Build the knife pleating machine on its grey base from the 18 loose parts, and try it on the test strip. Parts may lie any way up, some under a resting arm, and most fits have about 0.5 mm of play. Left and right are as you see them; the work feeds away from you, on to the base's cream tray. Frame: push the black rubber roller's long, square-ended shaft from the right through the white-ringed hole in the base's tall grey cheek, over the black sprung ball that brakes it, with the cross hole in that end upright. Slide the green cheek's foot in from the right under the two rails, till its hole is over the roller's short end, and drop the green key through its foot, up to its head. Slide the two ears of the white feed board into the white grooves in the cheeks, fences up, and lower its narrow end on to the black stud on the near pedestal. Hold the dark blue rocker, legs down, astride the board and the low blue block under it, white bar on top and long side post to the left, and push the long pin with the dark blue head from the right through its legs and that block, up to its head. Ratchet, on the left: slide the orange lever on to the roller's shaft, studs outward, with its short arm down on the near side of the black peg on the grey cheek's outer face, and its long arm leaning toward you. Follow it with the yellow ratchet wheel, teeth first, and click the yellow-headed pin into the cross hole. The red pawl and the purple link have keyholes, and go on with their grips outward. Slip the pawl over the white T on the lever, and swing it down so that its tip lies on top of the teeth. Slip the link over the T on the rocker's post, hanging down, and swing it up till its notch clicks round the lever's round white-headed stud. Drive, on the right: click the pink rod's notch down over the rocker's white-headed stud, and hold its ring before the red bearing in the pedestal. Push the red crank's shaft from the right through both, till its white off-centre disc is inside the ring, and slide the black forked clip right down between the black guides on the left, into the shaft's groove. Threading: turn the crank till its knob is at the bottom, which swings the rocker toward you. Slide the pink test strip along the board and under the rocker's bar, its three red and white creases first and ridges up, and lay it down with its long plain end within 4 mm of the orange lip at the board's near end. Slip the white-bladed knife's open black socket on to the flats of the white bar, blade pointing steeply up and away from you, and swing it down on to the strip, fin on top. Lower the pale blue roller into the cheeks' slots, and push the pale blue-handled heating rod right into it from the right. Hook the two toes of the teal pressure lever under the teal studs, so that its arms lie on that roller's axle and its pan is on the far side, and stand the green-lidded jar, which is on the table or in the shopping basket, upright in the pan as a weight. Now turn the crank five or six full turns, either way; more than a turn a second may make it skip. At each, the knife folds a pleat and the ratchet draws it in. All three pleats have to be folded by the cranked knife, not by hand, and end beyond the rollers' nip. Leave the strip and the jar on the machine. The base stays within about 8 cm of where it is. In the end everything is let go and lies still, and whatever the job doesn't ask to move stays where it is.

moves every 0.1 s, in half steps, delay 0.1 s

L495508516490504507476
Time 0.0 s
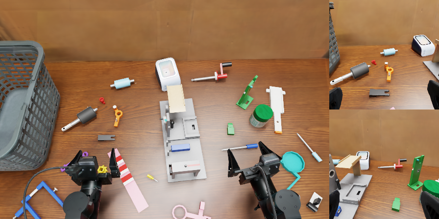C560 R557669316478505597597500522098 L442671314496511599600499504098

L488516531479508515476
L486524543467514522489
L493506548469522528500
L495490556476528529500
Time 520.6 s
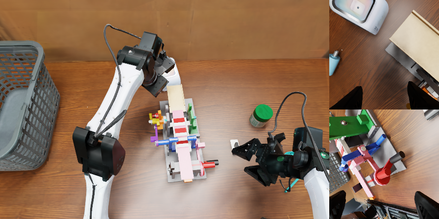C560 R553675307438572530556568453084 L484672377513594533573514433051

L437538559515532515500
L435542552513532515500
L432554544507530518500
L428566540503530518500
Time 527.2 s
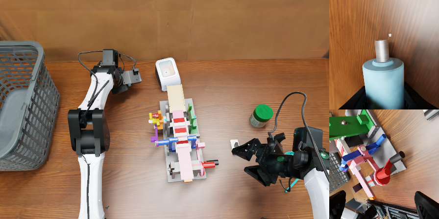C560 R553675307438572530556568453084 L447713407505589546527543414038

L498492504502500502506
L498494502
L498494502
L498494502
L498494502
L498494502
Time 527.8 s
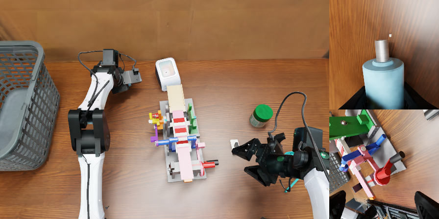C560 R553675307438572530556568453084 L447713407505589546527543414038

L498494502
L498494502
L498494502
L498494502
L498494502
L498496502
L500496500
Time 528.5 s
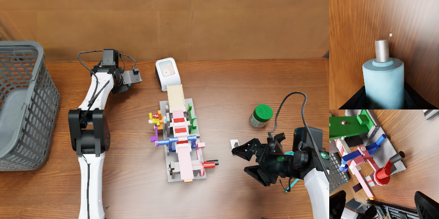C560 R553675307438572530556568453084 L447712407505589546527543414038

L500496500
L500496500
L500496500
L500496500
L500496500
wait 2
R505514512499490488460
R509528526499480474460
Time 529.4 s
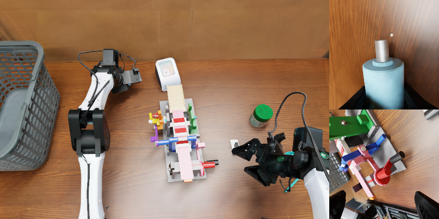C560 R553675307438573529556567452064 L447712407505589546527543414038

R518538539500472462477
R524536545504468454495
R528538545505466450500
R532540544505464448500
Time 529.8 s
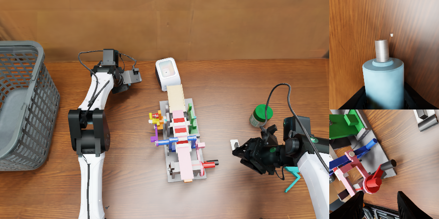C560 R554682313447583519573555460041 L447712407505589546527543414038

R534540544505464448500
R535540546505464448500
R535538548505464448500
R537538548505464448500
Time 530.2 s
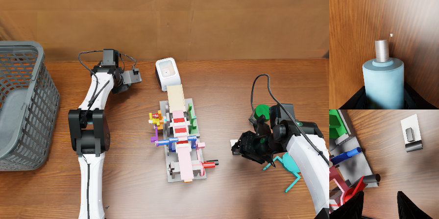C560 R557689319465593511589537474041 L447712407505589546527543414038

R530524536506472462500
R530522532506474464500
R526518535506476466500
R522520537504474466500
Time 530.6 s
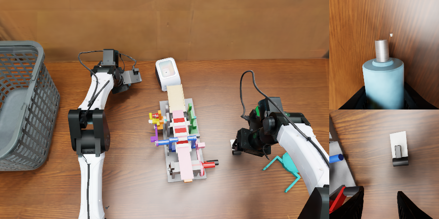C560 R560693323479597508596522486041 L447712407505589546527543414038

R519512527504480472500
R519510525505482476500
R517506525505484478500
R515508527505484478500
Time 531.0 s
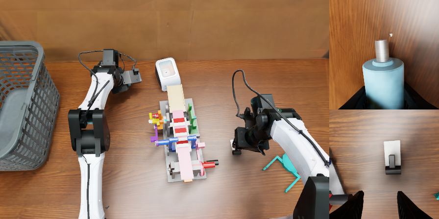C560 R562696326488599506599513493041 L447712407505589546527543414038

R513508525505484478500
R513508525505484480500
R513508525503484480500
R513506523503488482500
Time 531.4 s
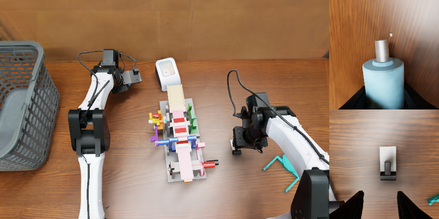C560 R563698328494600506600506498041 L447712407505589546527543414038

R509500520503490486500
R509496516503492490500
R507496516504494492500
R505496514504494492500
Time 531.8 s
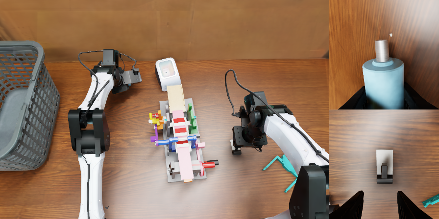C560 R564698329497600506600503500041 L447712407505589546527543414038

R505498512504494492500
R503498510504494494500
R502498508
R502498504
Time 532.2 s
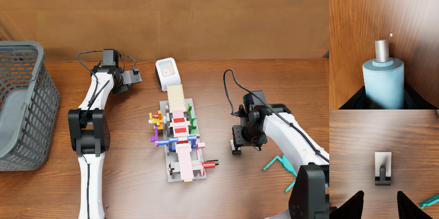C560 R564698330500600507600500503041 L447712407505589546527543414038

hold
hold
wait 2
R498524502
R498544502
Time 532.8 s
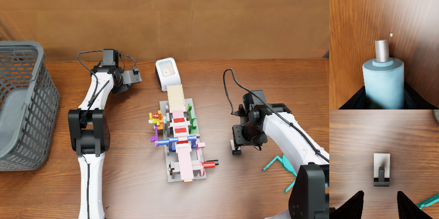C560 R565698332500600510600499503041 L447712407505589546527543414038

R499552490494502500500
R501558474488502501500
R501554476490504501500
R501548476490504501500
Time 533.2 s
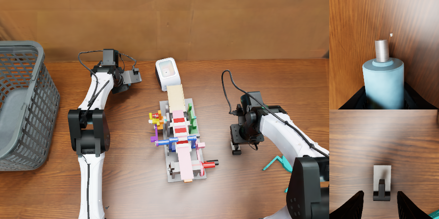C560 R564704334500599512600499504041 L447712407505589546527543414038

R500540472490504501500
R501536474490502501500
R501534476492502500500
R501536476492502500500
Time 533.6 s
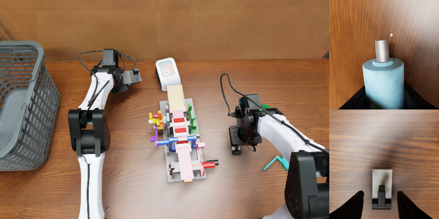C560 R564708335500599511600499504041 L447712407505589546527543414038

R502536472490504501500
R503536474490504501500
R501530474490504501500
R503524474492504500500
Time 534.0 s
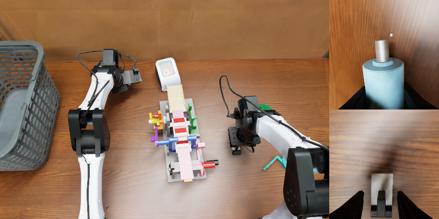C560 R564711335500599511600499504041 L447712407505589546527543414038

R503520474492502500500
R503518474492502500500
R501516474492504500500
R501516474492504500500
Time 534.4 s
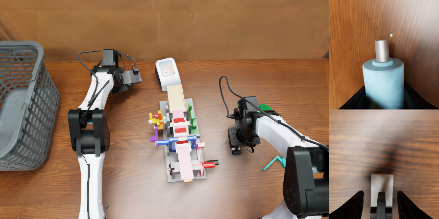C560 R564712334500599510600499504041 L447712407505589546527543414038

R501512480494502500500
R501508488
R500504494
hold
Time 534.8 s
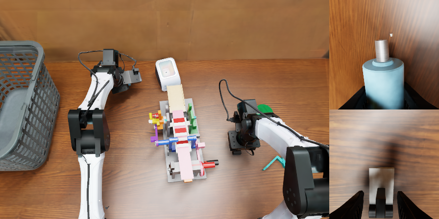C560 R564713331500600508600499503041 L447712407505589546527543414038

hold
hold
R500500500500502500467
R500500500500500500467
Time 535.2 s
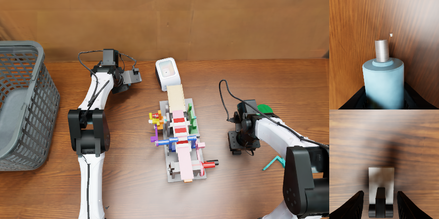C560 R564713331500600507600500503022 L447712407505589546527543414038

R500500500500500500485
hold
hold
hold
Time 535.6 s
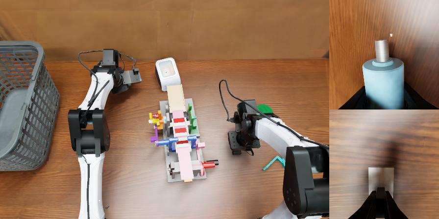C560 R564713331500600507600500502010 L447712407505589546527543414038

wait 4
L500482500500500500490
L500464500
L498444506
L499430514508500500490
L503436490503496488490
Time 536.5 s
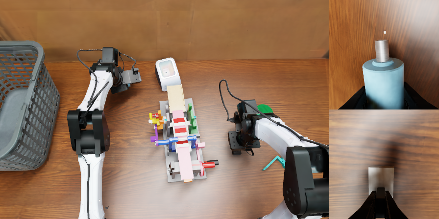C560 R564713331500600507600500502010 L447708405505590543527540412038

L510448457493492476490
L513464451491490476490
L515474443486486471490
L514486431480484469490
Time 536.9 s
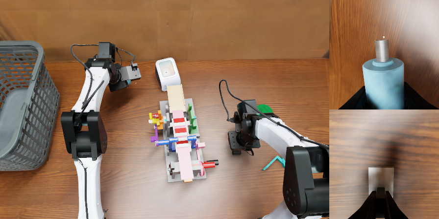C560 R564713331500600507600500502010 L450699398513591540532535412038

L511494439482486471490
L513486439482486469490
L516480433480484467490
L515484441482486471490
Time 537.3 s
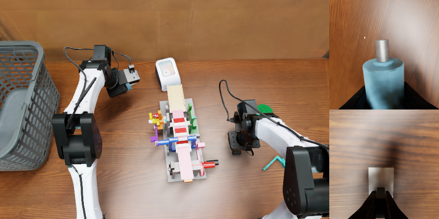C560 R564713331500600507600500502010 L452696387523592532541520411038

L519482439482486469490
L520482431480486465490
L517488439480486469490
L519484439480486467490
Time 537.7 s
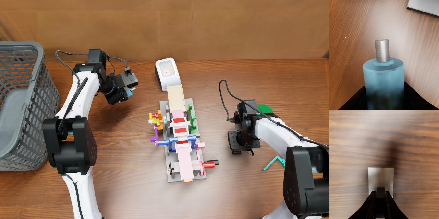C560 R564713331500600507600500502010 L455691376534591525548507412038

L522482431478484465490
L519488437480486469490
L521482439480486467490
L522480431478486465490
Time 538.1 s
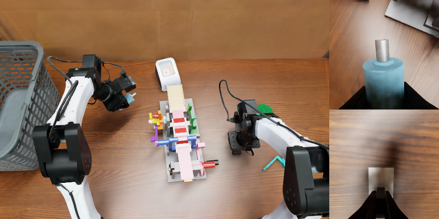C560 R564713331500600507600500502010 L458687366545587521553493415038

L519486439478488469490
L521482439478488467490
L522482433478486463490
L521486441480488467490
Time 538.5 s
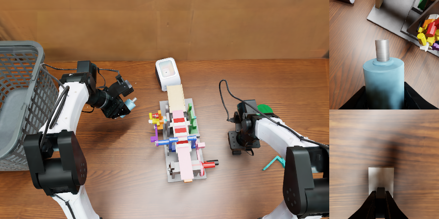C560 R564713331500600507600500502010 L460683355556582515555477420038

L523480439478486465490
L526478432478486463490
L521484441478488467490
L521480441478488467490
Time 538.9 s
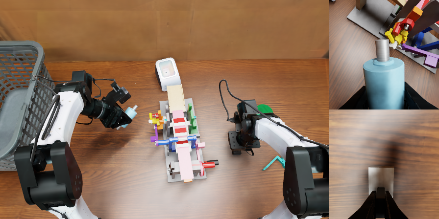C560 R564713331500600507600500502010 L463679344566574511555462426038

L521482445478488467490
L521484443478488467490
L516488465485490475490
L512490471487492477490
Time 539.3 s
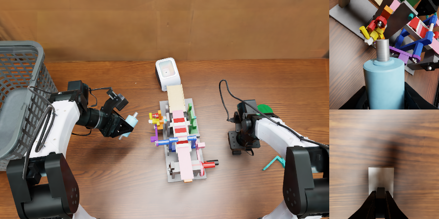C560 R564713331500600507600499502010 L465675336574567509553451431038

L513494473485492479490
L510496471485492479490
L511496475487492481490
L509496479487492483490
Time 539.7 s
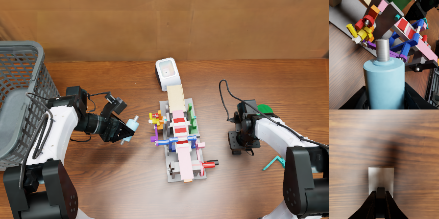C560 R564713331500600507600499502010 L467674331578562509551445434038

L507496482487494485490
L505498484487494485490
L505500484487494485490
L505500486487494485490
